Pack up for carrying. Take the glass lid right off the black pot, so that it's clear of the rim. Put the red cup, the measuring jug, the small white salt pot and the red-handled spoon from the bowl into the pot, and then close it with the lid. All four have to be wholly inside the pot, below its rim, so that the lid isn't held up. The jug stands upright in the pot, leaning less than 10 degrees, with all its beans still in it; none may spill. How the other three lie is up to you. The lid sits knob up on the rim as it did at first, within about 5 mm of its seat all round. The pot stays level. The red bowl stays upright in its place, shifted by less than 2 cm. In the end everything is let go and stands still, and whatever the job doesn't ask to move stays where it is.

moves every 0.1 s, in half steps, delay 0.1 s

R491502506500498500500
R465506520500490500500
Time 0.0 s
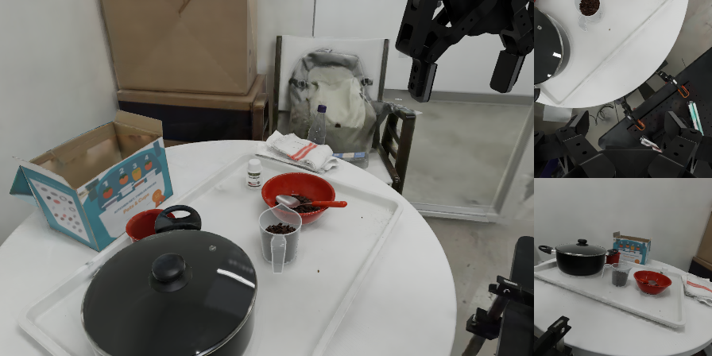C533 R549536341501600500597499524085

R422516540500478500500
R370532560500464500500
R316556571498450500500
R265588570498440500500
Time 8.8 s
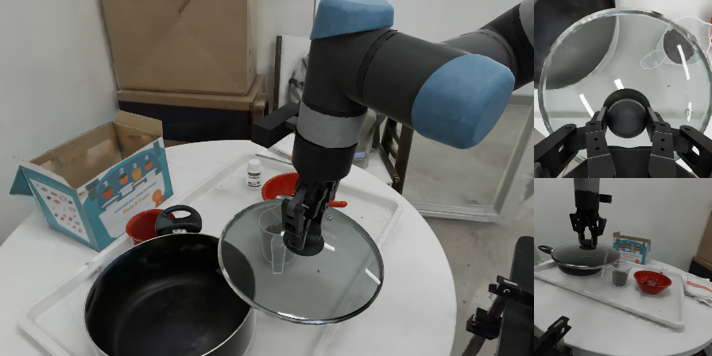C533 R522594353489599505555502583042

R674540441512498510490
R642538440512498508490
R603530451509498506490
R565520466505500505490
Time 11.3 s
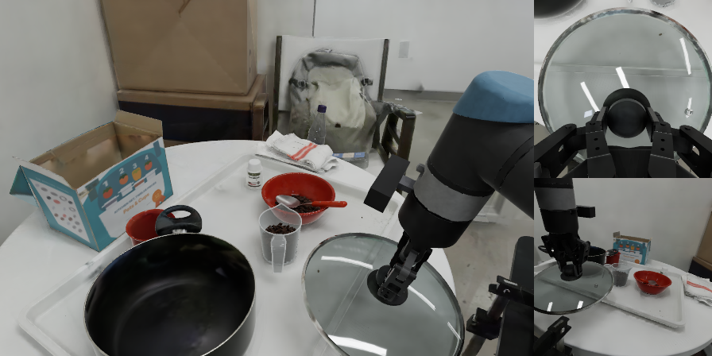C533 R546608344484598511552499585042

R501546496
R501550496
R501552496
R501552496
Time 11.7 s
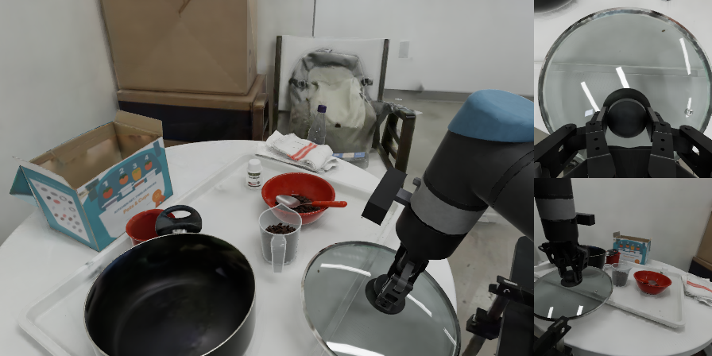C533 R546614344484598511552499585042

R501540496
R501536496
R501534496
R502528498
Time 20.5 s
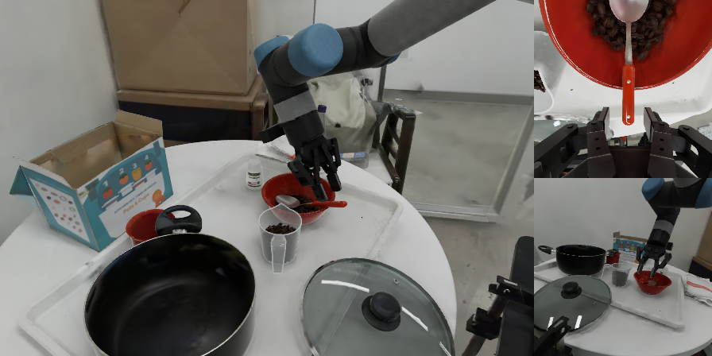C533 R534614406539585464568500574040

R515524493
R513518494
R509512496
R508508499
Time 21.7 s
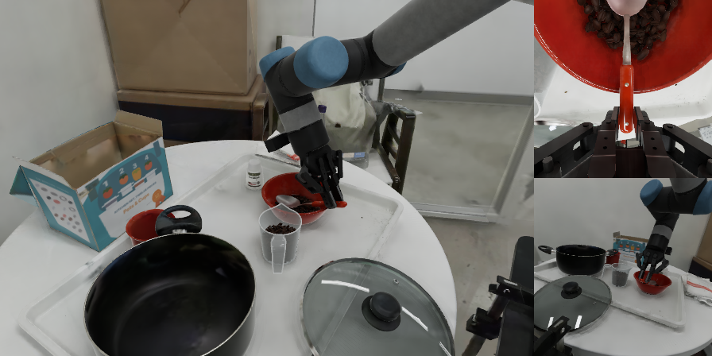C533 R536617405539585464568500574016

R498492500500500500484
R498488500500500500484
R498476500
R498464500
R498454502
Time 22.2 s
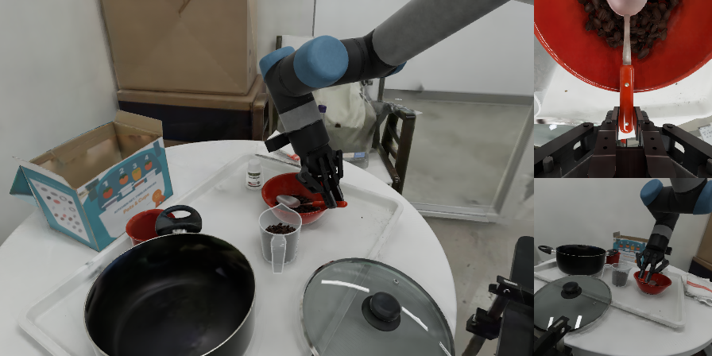C533 R536616405540584464568500574016

R496446503
R496442503
R496440503
R496440503
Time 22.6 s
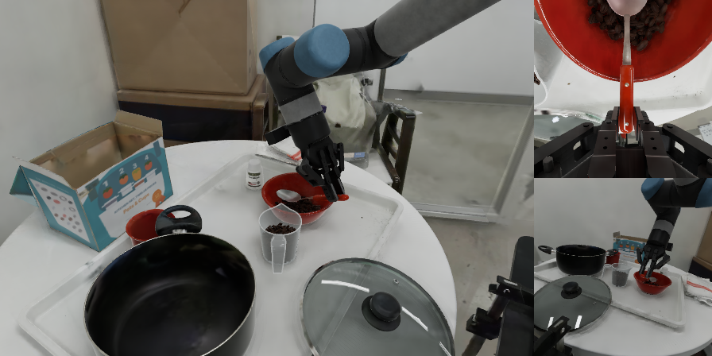C533 R536611405540584463568500574016

R496440503
R496440503
R496440503
R496440503
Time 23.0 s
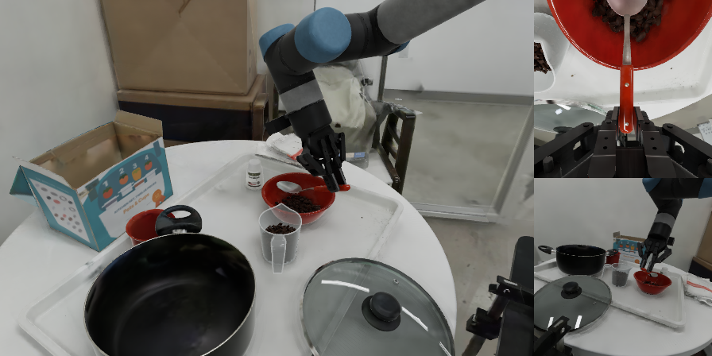C533 R536605405540584463568500574016

R496438503
R496438503
R496438503
R496452503
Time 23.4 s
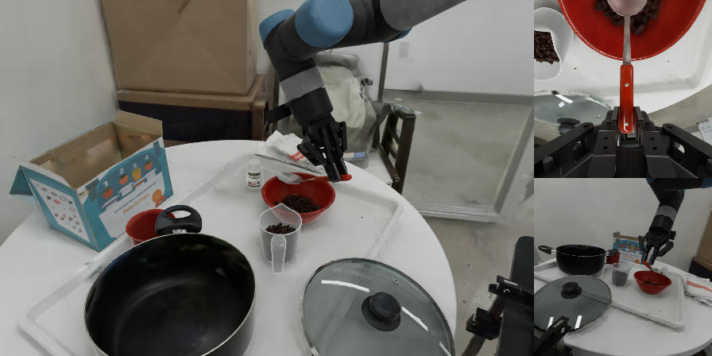C533 R536599405540584463568500574016

R496464503
R496474503
R496482503
R496486503
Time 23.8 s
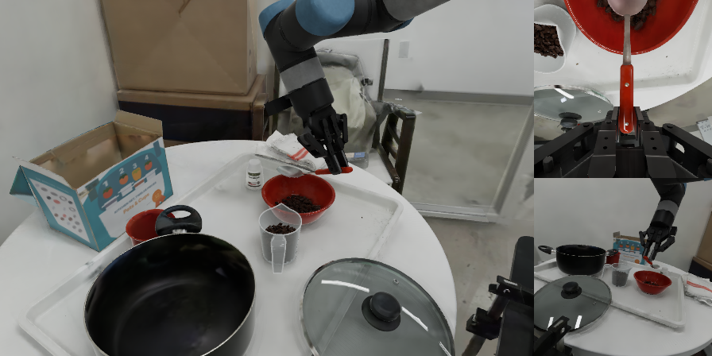C533 R536596405540584463568500574016

R496488503
R498492502
R498496500
hold
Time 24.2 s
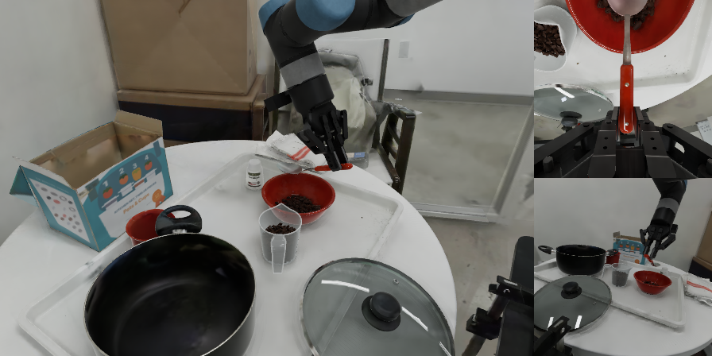C533 R536594405539585464568500574016

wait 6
R484506489502500502490
R437512456511500504490
R375520404524500510490
R309526341536500518490
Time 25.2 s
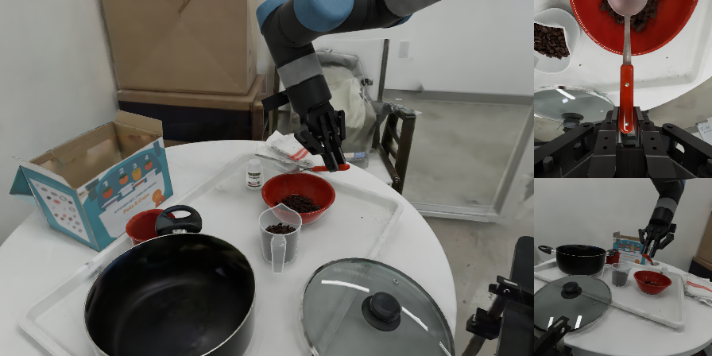C533 R532595403539586466568498574016

R334522357531500517490
R305522305535500524490
R357514349526500520490
R334514296527502528490
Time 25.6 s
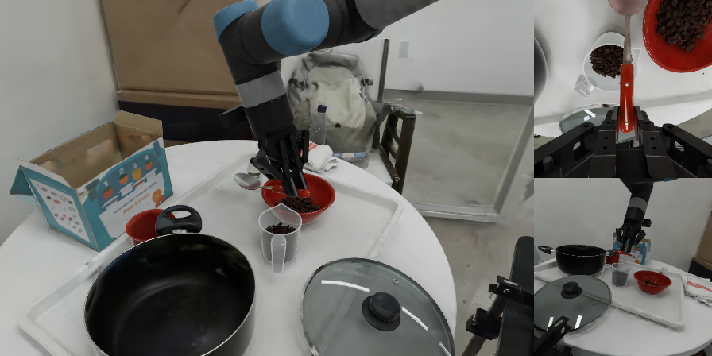C533 R509598383531593479568493573016

R378510341520502523490
R361508291522502531490
R364506262520500535490
R394502302515500528490
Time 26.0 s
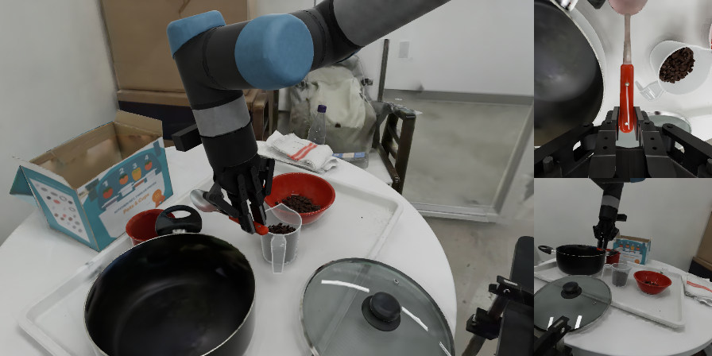C533 R492600361521597488569494572016

R408500301511500528490
R435498341508500523490
R457498386505500517490
R475496427504500511490
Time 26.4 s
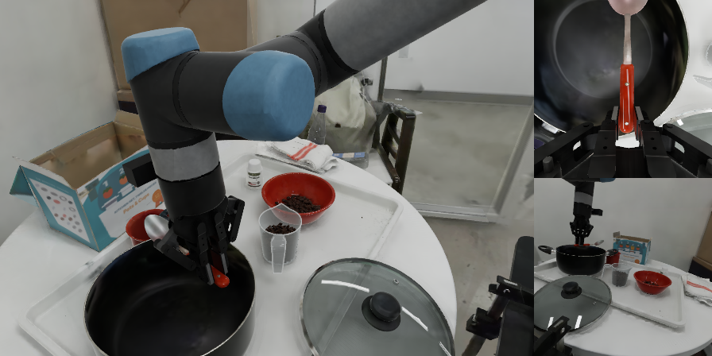C533 R482600338510599493570498572016

R487498462501500506490
R495498481
R499498492
R499498496
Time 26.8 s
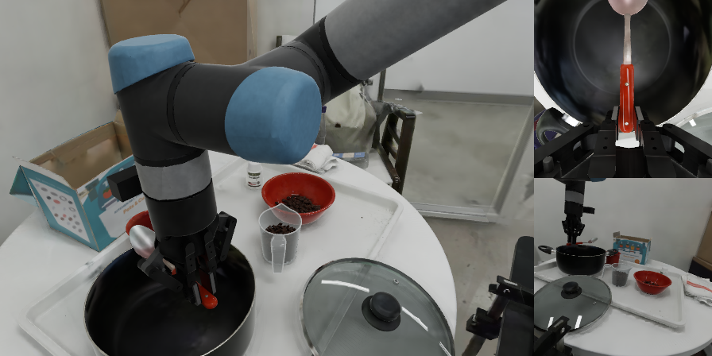C533 R480600333507600494570499572016

hold
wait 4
R502512502
R502524502
R502536502
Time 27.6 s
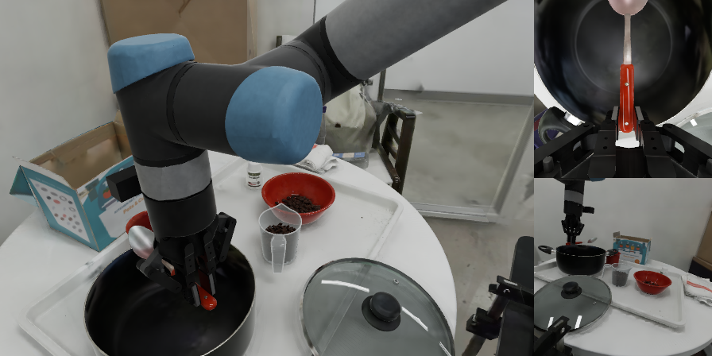C533 R480600333507600494570500572016

R502540500
R502546500
R502550500
R502552502
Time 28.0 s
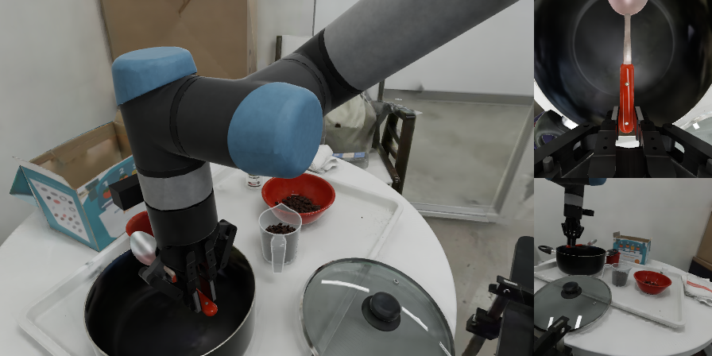C533 R480604333507600494570500572016

R502556502
R502556502
R502552500
R502552500
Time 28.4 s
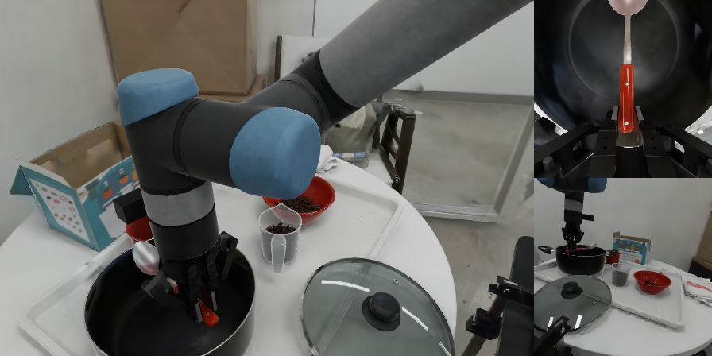C533 R480609333507600494570500572016

R502554500
R502556500
R504558499
R504558499
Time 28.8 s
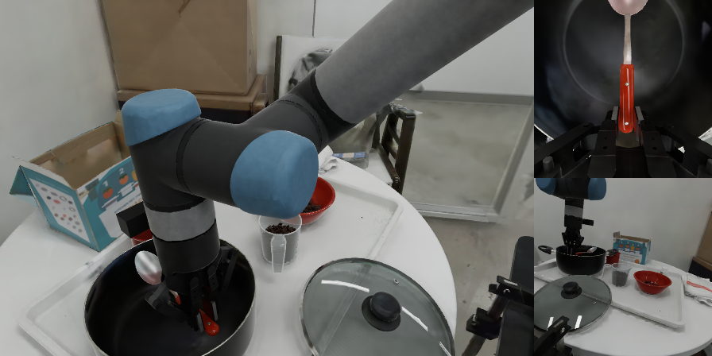C533 R480615333507600494570500572016

R504554499
R502554500
R502554502
R502556502
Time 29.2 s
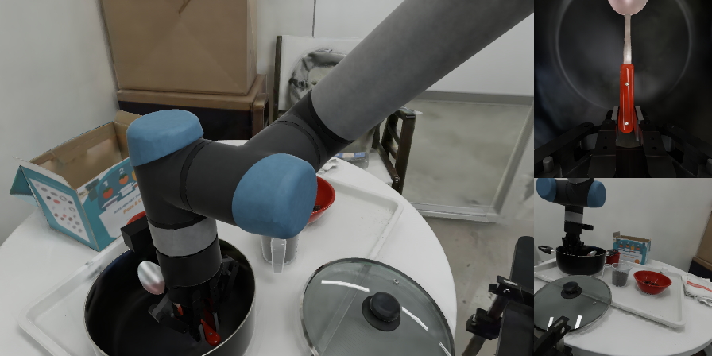C533 R480621333507600494570500572016

R502556500
R504558499
R504552499
R504550499
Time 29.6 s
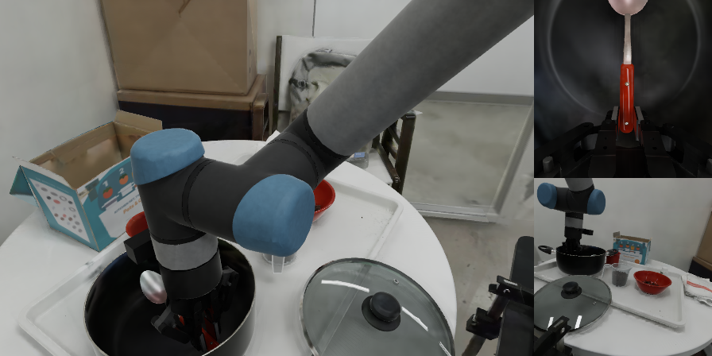C533 R480626333507600494570500572016

R504546499
R504538499
R504530499
R504522499
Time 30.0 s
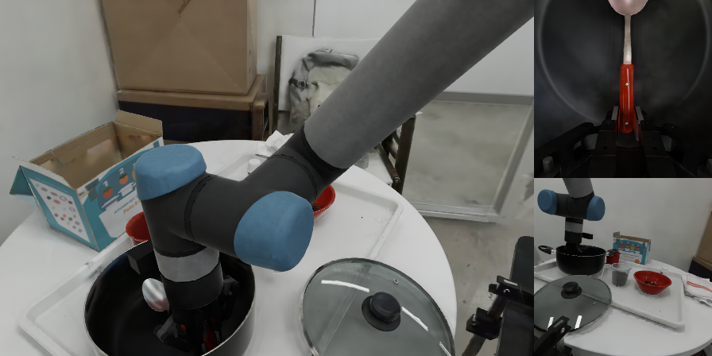C533 R480630333507600494570500572016

R504518499
R502514500500498498515
R502510502500498498515
R502506502500498498515
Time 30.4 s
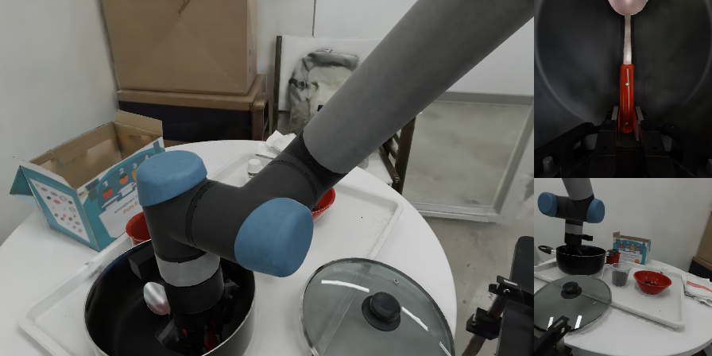C533 R480632333507600494569499572016

R500502502500500500515
R500500502500500500514
hold
hold
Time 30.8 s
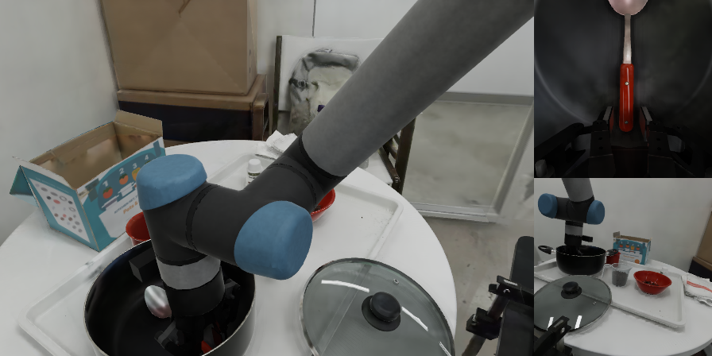C533 R480633333508600494569499572031

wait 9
R498492500
R498488500
R496476501
R496466501
R496458503
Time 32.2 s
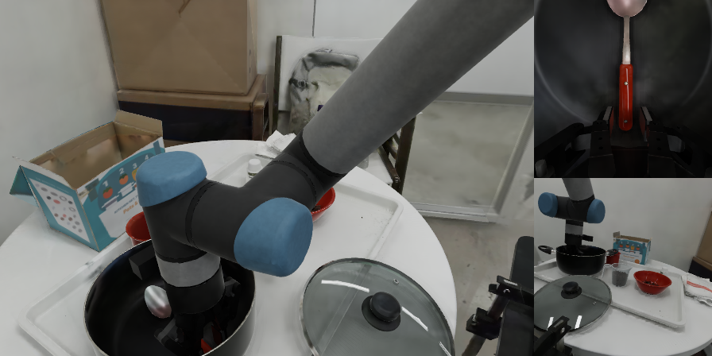C533 R480631333508600494569499572031

R496454503
R496452503
R496450503
R496450503
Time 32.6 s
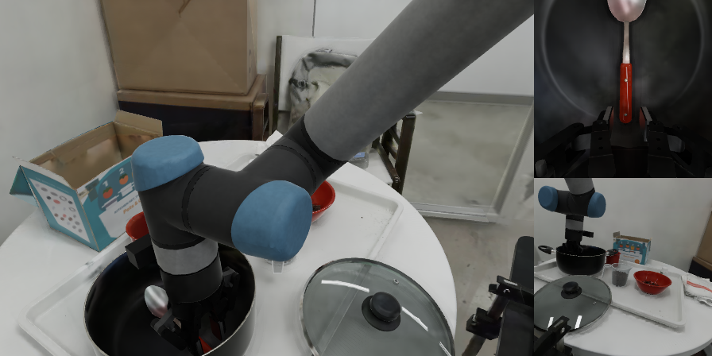C533 R480625334508600494569499572031

R496456503
R496456503
R496456503
R496454503
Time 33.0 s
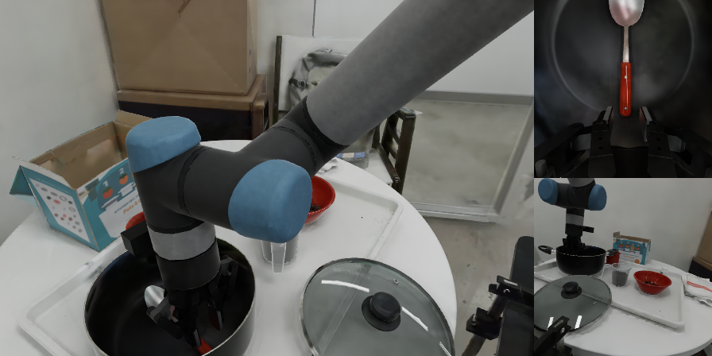C533 R480620334508600494569499572031

R496452503
R496450503
R496450503
R496448503
